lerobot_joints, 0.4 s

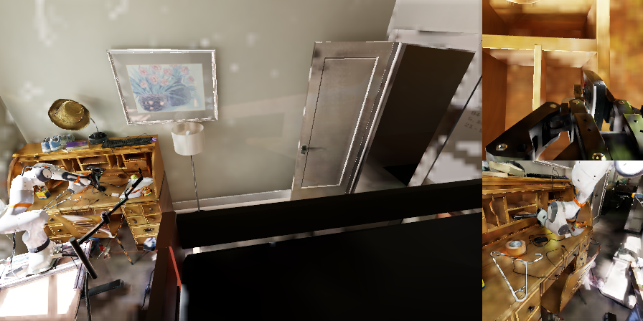R joints 1 51 -19 -92 -147 132 84, 799 -301 181, 80 -60 -1, -1 1 -100, 18. Camera -1436 -919 1466, 79 -31 -53, -37 -93 0
{"j1.pos": 0.6, "j2.pos": 51.4, "j3.pos": -19.3, "j4.pos": -91.7, "j5.pos": -147.4, "j6.pos": 132.2, "j7.pos": 84.1, "grip.pos": 22}

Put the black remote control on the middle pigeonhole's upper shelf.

{"j1.pos": 7.1, "j2.pos": 38.9, "j3.pos": -22.8, "j4.pos": -113.7, "j5.pos": -150.7, "j6.pos": 123.3, "j7.pos": 89.1, "grip.pos": 0}
